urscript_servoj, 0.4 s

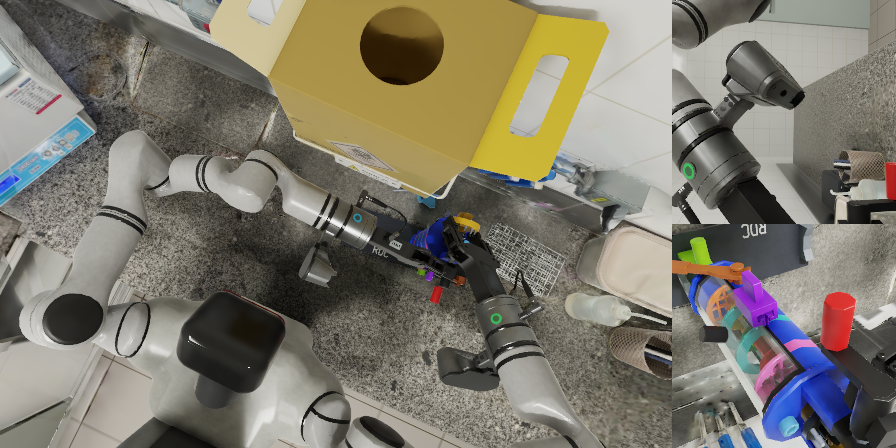R joints -3 43 -46 -121 -69 -72 43, 347 -246 332, 68 39 -63, -7 88 47, 49. L joints -68 -99 113 93 83 35 -64, 276 -244 330, -3 -98 -18, -2 18 -98, 16. Camera 216 -84 933, 10 4 -99, 41 -91 0
servoj([-0.0610, 0.7566, -0.8012, -2.1176, -1.2006, -1.2549, 0.7570]) # right
rq_move(51) # right
servoj([-1.1908, -1.7324, 1.9725, 1.6156, 1.4484, 0.6188, -1.1130]) # left
rq_move(188) # left

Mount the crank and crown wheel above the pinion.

servoj([-0.0610, 0.7565, -0.8012, -2.1176, -1.2010, -1.2537, 0.7570]) # right
rq_move(224) # right
servoj([-1.1814, -1.7495, 1.9477, 1.5689, 1.4004, 0.6454, -1.0294]) # left
rq_move(255) # left
